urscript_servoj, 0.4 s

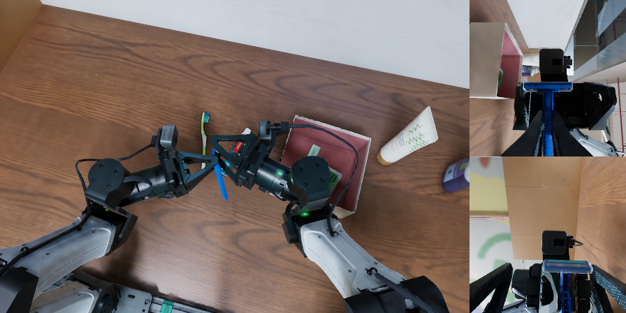R joints 29 104 46 59 -48 90, 335 76 219, 22 97 0, -1 0 -100, 75. L joints -9 82 19 64 50 -91, 311 81 205, 55 -84 -1, 2 0 100, 9. Camera 141 -9 760, 33 8 -94, 24 -97 0
servoj([0.5120, 1.8146, 0.7969, 1.0222, -0.8463, 1.5713]) # right
rq_move(50) # right
servoj([-0.1521, 1.4369, 0.3277, 1.1160, 0.8645, -1.5842]) # left
rq_move(231) # left

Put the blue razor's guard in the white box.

servoj([0.5138, 1.8529, 0.7991, 1.0333, -0.8219, 1.5766]) # right
rq_move(49) # right
rq_move(248) # left
